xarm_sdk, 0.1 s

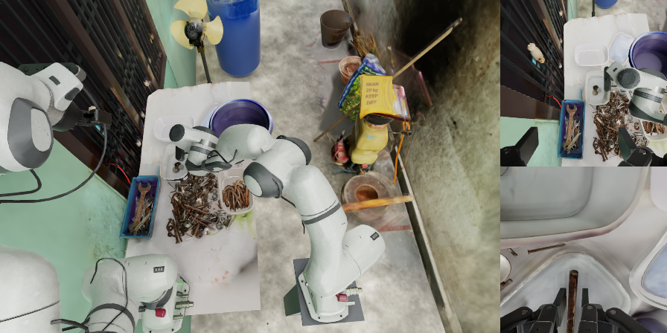R 599 134 30, 32 -19 -93, 94 -4 33, 21. L 344 350 616, 45 -1 -89, -4 -100 -1, 88. Camera -141 -42 1197, 49 -2 -87, -7 -100 -2
right.set_servo_cartesian([599.4, 134.1, 30.2, 160.6, 9.3, 84.2])
right.set_gripper_position(203)
left.set_servo_cartesian([343.9, 350.4, 615.6, -179.2, -26.8, -2.6])
left.set_gripper_position(850)

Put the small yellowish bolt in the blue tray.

right.set_servo_cartesian([599.6, 134.1, 29.5, 160.4, 9.3, 84.1])
right.set_gripper_position(200)
left.set_servo_cartesian([343.9, 350.5, 615.7, -179.2, -26.8, -2.6])
